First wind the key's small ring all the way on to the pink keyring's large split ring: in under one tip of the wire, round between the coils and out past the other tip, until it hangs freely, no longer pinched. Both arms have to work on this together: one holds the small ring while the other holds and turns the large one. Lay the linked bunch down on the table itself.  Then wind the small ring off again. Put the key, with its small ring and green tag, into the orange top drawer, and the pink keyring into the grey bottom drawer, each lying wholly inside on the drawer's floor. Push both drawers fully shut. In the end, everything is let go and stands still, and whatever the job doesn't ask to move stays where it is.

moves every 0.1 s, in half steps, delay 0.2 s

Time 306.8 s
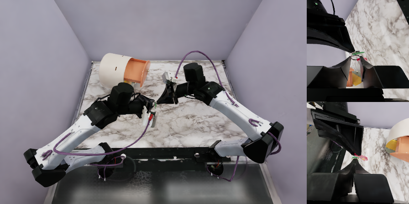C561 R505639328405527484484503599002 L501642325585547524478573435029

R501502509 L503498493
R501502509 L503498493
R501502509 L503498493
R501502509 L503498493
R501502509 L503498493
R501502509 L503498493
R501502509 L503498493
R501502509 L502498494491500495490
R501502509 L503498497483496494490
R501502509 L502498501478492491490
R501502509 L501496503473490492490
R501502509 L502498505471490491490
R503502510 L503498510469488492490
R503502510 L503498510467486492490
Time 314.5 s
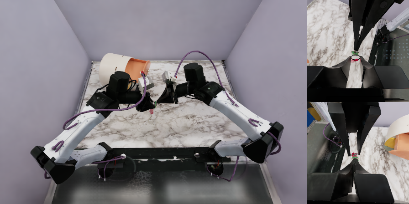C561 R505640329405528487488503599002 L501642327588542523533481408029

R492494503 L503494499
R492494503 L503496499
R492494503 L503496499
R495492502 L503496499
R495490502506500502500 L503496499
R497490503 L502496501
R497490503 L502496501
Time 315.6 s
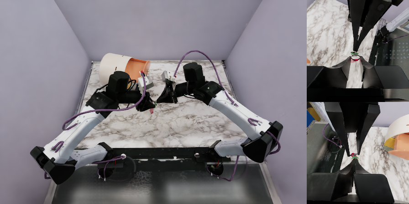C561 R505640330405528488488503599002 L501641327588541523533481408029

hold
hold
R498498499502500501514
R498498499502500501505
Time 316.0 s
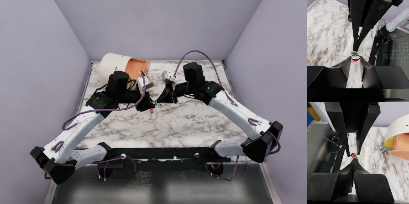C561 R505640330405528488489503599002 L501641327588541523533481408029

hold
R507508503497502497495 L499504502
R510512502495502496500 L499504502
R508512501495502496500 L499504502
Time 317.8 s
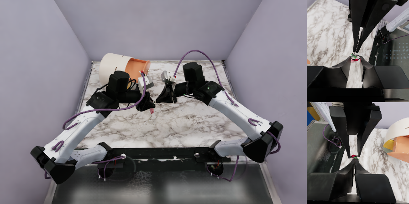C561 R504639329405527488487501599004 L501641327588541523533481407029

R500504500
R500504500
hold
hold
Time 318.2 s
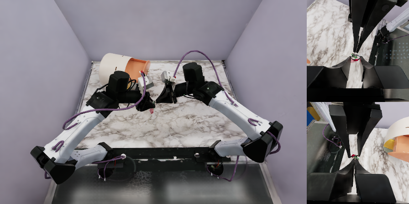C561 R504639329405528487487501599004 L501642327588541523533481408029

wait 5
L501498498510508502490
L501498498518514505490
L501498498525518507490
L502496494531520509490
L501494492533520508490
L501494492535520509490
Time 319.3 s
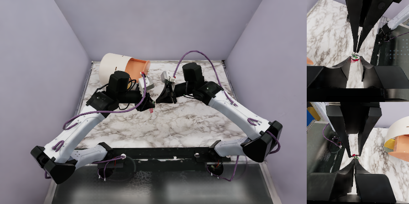C561 R504640329405528487487502599004 L501642328588542522530488405029

R500500500500502500506 L498494495537518510490
R500498500502502501506 L498494495537516510490
R500498500502502501505 L495492496539516510490
R499496502 L493492495539514510490
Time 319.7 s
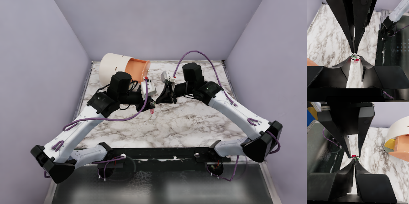C561 R504640329405528487487502599007 L502642327588542520521502402029

R499494502 L491490495539516510490
R499494502 L491488495539516510490
R499494504 L492490493539516510490
R500492504 L492490493539516510490
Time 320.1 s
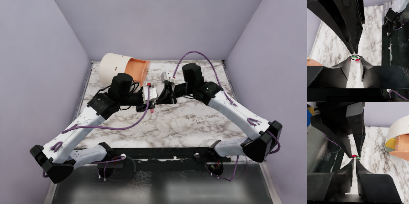C561 R504640329405528487487503599009 L502643327588544520513519403029

R500492504 L492490493537516510490
R500492504 L491492495537516510490
R500494500 L491496496527510508490
R502494501 L491498496518506505490
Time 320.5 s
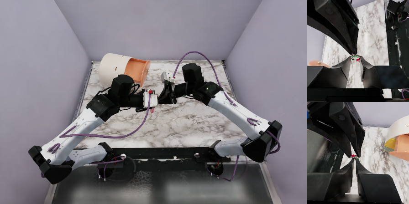C561 R504640329405528487487502599009 L502642326587544520503535406029

R503494499 L491500495509502504490
R503496499 L491502495506502502490
L491502495
L491502495
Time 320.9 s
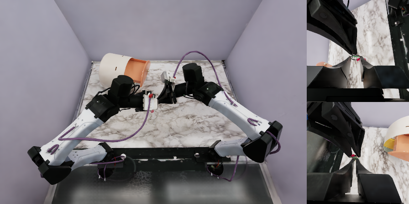C561 R504640330405528488488501599009 L502641327587544521499543410029

L492504493
L493506495
L496510499
L498512499
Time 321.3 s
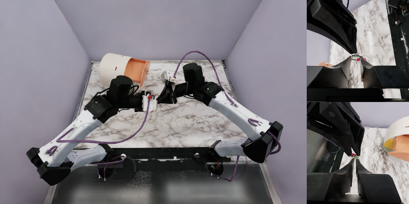C561 R504640329405528488488501599009 L501640326587544521499545411029

L500512500
L499508502
L501506503
L501504503
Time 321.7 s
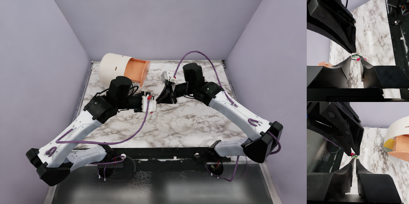C561 R504640329405528488488501599009 L501641326587544521498545411029

hold
hold
hold
R497500497
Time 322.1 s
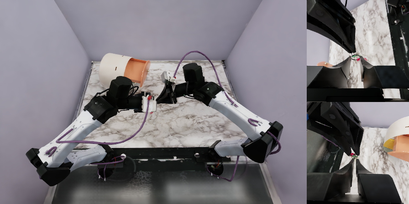C561 R504640329405528488488501599009 L501641325587545521498545411029

R493498495
R491498495
R489498494
R491498495
R494496498
R496496500
R496496500
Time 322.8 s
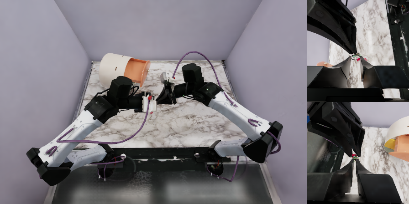C561 R503640329405528488488502599009 L501642326587545520498544410029

R496496500
R496496500
R497496501
R497496501
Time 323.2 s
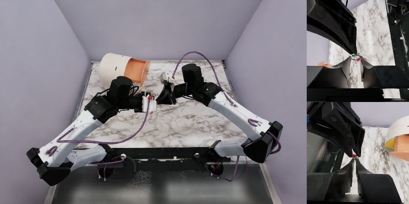C561 R503640328405528488488502599009 L501642326587545520498544410029

R499496502
hold
hold
R499498502500498500495
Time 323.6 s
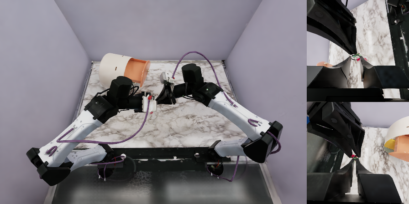C561 R503640329405528488488502599009 L501642326587545520498544410029

R499498502500498500495
R499498502500498500495
hold
hold
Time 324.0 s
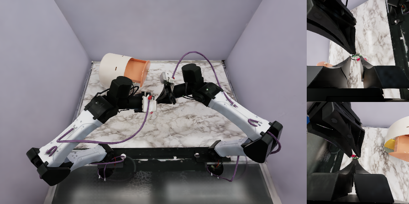C561 R503640329405528488488502599002 L501642326587545520498544410029

hold
R500500500500500500506
hold
hold
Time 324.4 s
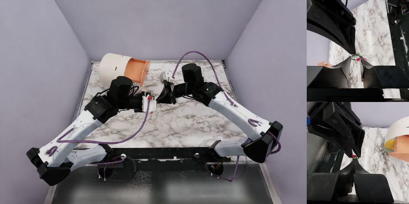C561 R503639329405528488488502599002 L501641326587545521498544410029

hold
R500500500500500500490 L499500497513506505490
R498500499 L497502497526514510490
L494502498537520514490
L493504495543524516490
L493504495539522515490
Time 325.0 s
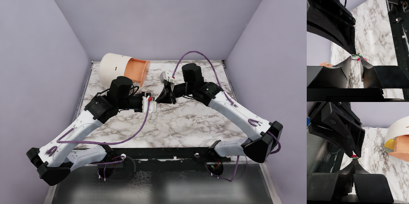C561 R503639329405528488489502599002 L501641326587545521495549413029

L492506493534520513490
L492506493530516511490
L493506491528516511490
L493504491521512508490
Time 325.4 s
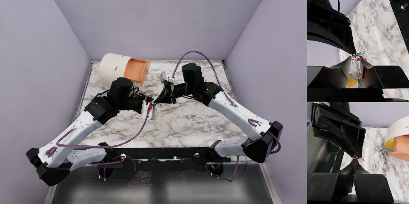C561 R503639329405528489489502599002 L501642327586546520484563424029

L493502491513508505490
L493500491507504503490
L493500489
L495500492
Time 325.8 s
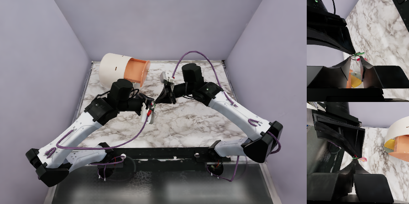C561 R503639329405528488488502599002 L500642327586547520478569432029

L495500492
L495500492
L496502494
L498504495
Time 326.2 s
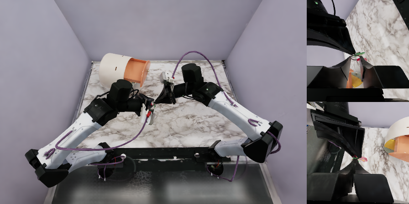C561 R503639328405528488488502599002 L500642326586547520477571433029

R503502503 L499504497
R501502503 L499504497
R501502503
hold
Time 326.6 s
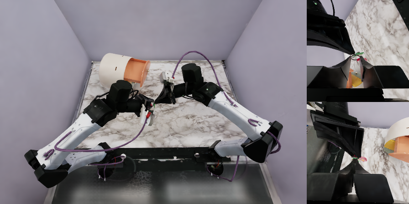C561 R502639328405528488488501599002 L500642326586547520477571433029

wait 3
L498498499
hold
L497498497502502501490
L495496496
L497496497
L497496497
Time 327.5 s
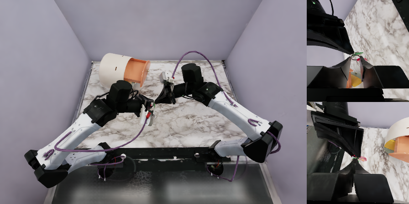C561 R502639328405528488488502599002 L500643325586548520476570433029

L498496499
L498496499
L498496499
L499496497
L499496497
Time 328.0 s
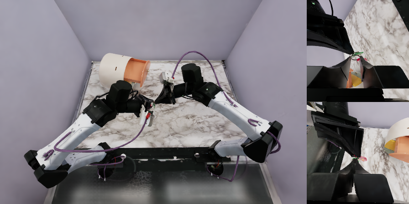C561 R502639328405528488487502599002 L499643325585548520476571433029

L501496496
L501496498
L501496498
L501496498
L501496498
L501496498
L499496497
L500494496503502499490
L498494495
L498494495
L497494497
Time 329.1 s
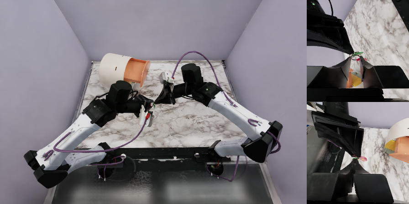C561 R502639328405528487487502599002 L499642325585548520475571434029

R503502503 L499494497
R503502503 L499496497
R503502503 L499496497
R503502503 L499496497
R503502503 L499496497
R503502503 L499496497
R503502503 L499496497
R502504505
R502504505
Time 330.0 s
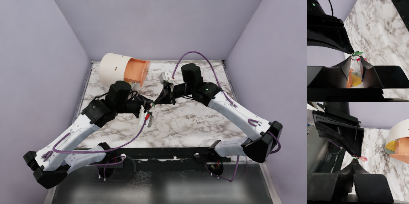C561 R502639327405527486486502599002 L499642325586548520475571434029

R502504505
R502504505
R502504505
R502504505 L501498498493496497490
R502504505 L503496499482490495490
R503504503 L503496497473486492490
R500504504 L503494497465482491490
R500504504 L503494499460480491490
R502504505 L505492498457478490490
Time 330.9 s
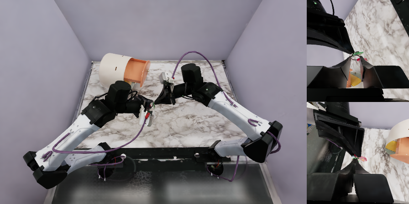C561 R502639327405527486486502599002 L499642324586547520478569431029

R502504507 L505494498464484493490
R502504507 L505496498474488495490
R502504507 L505496498484494498490
R502504507 L507496498488496498490
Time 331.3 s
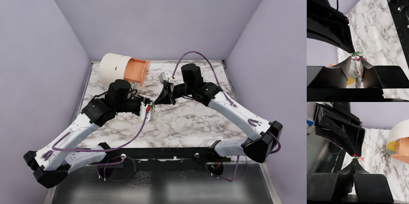C561 R502638327405527485485502599002 L499642324586547521487559420029

R502504507 L504496500490496498490
R502504507 L504496501490498498490
R502504507 L504496501492498499490
R502504507 L504496501492498499490
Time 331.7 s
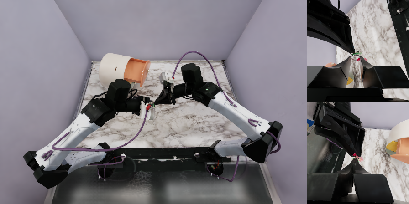C561 R502638327405527485485503599002 L499641324586547521489557419029

R502504507 L507496498
R502504507 L506498500
R502504505 L504498500
R500502504 L504498501
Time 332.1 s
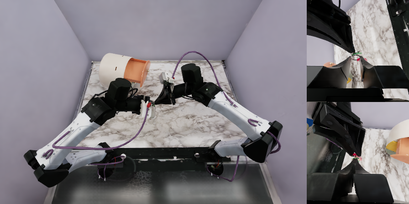C561 R502639327405527485485502599002 L499641324585548520490554416029

R500502504 L504496500
R501504503 L504496500
L503496499
L503496499
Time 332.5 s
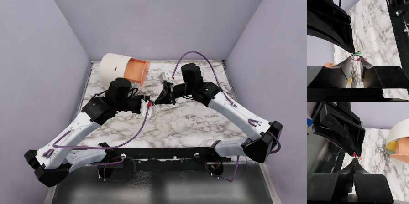C561 R502639327405527486486502599002 L499641324585548521490553416029

L503496499
L503496499494498498490
L504496501489496496490
L504496501481492493490
L502498501477490493490
L502498501475488493490
L500498500475488493490
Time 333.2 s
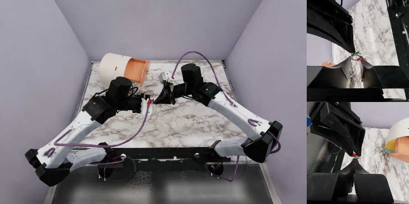C561 R502639328405528487487502599002 L499641325585548520493549413029

L499498502473486492490
L499500502469484491490
R500500496 L499500502467482492490
L501500503467482492490
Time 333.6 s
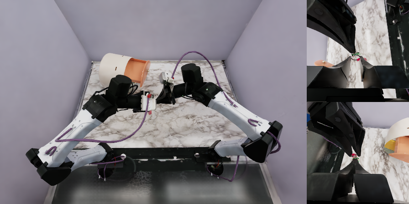C561 R502639328405528488488501599002 L499641325586547520500539408029

R500500496 L500502504467482492490
R500500496 L499502504465482491490
R500500494 L498502506465482491490
R498500493 L500504504465482491490
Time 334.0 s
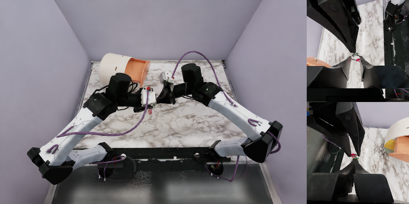C561 R502639328405528488488501599002 L500641325586546519509525403029

R500500494 L498504506462480488490
R498500493 L498506506460476483490
R500500494 L497508507455476479490
R500502494 L497510507454476476490
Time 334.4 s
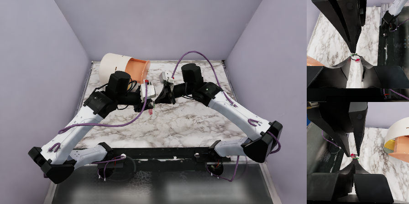C561 R502639328405528488488501599002 L500640325588545518517507402029

R500502494 L497512507466482483490
R501502492 L498512506480486490490
R499500491 L496512505493490497490
R499500491 L496512505498492499490
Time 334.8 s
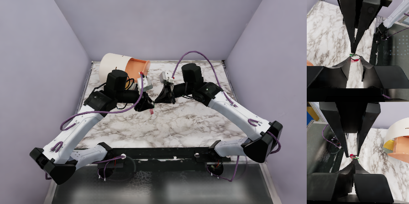C561 R502639329405528489488500599002 L500640326590539517525486404029

R498500493 L495512507500494500490
R500500494 L495512509502494501490
R500500496 L495512509502494501490
R498498495 L495510509501494503490
